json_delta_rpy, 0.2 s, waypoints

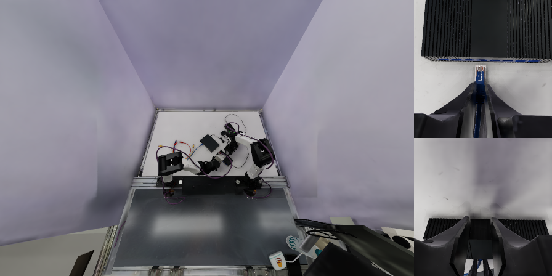R 233 -167 20, 0 0 -100, -72 -70 0, 22. L 153 -82 24, 60 -59 -54, -70 -71 0, 12. Camera -171 11 954, 52 0 -86, -1 -100 -1

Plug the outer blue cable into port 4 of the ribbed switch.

{"right": {"rotation": {"roll": 0.0, "pitch": -0.1, "yaw": 0.0}, "grip": 0.24}, "left": {"position": {"x": -0.1, "y": -1.2, "z": 2.0}, "rotation": {"roll": -0.6, "pitch": -0.1, "yaw": 0.0}, "grip": 0.00}}
